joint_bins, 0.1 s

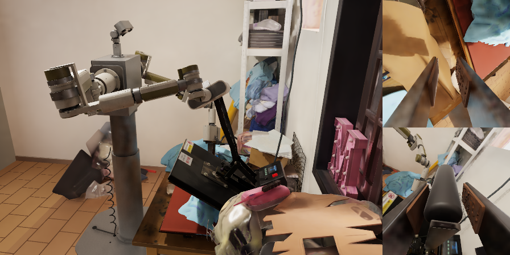R joints 12 17 -89 -17 -67 75, 512 -326 618, 19 95 -23, 84 -4 54, 42. L joints 20 75 -82 -81 57 -39, 489 5 187, 2 -45 -89, -43 -81 40, 22. Camera 532 -1494 905, -10 93 -34, 99 10 0

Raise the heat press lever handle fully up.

130 132 132 125 127 134 122 128 128 128 128 128 128 67
